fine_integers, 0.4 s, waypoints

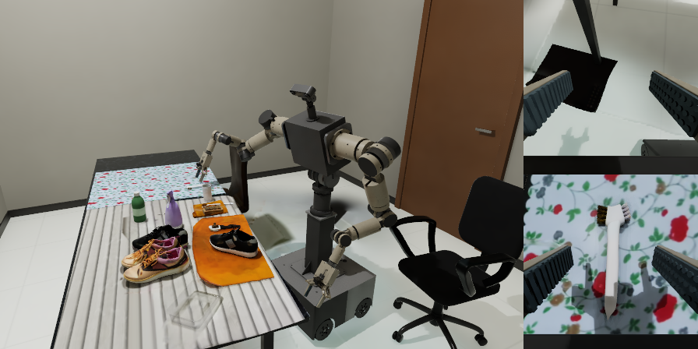R 538 -603 59, 42 -5 -91, -11 -99 0, 76. L 462 436 -205, 59 1 -81, 2 -100 0, 76. Base. Camera 1322 1354 850, -51 -79 -34, -84 55 0
53765,-60280,5853,30348,-1738,6724,7560,46197,43583,-20452,-29836,-239,-9762,7560,0,0,0

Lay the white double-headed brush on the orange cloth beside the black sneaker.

53824,-60336,5626,30353,-1775,6753,5112,46197,43583,-20452,-29835,-240,-9762,7560,0,0,8
